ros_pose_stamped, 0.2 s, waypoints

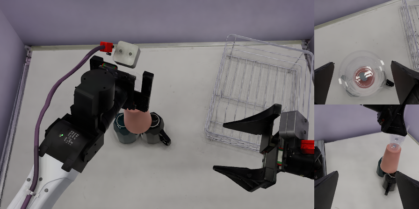R 197 -80 405, 31 95 0, 95 -31 0, 88. L 387 110 349, 87 -34 -36, -37 -93 0, 85. Camera 34 55 929, 44 -1 -90, -3 -100 -1
right_pose: {position: {x: 0.1974, y: -0.0800, z: 0.4051}, orientation: {x: -0.574, y: -0.416, z: -0.571, w: 0.414}}
right_gripper: {position: 0.0876}
left_pose: {position: {x: 0.3872, y: 0.1105, z: 0.3490}, orientation: {x: 0.809, y: -0.156, z: 0.557, w: 0.105}}
left_gripper: {position: 0.0846}

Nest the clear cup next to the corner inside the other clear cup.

right_pose: {position: {x: 0.1973, y: -0.0801, z: 0.4052}, orientation: {x: -0.574, y: -0.416, z: -0.571, w: 0.414}}
right_gripper: {position: 0.0882}
left_pose: {position: {x: 0.3871, y: 0.1105, z: 0.3480}, orientation: {x: 0.810, y: -0.153, z: 0.556, w: 0.103}}
left_gripper: {position: 0.0883}
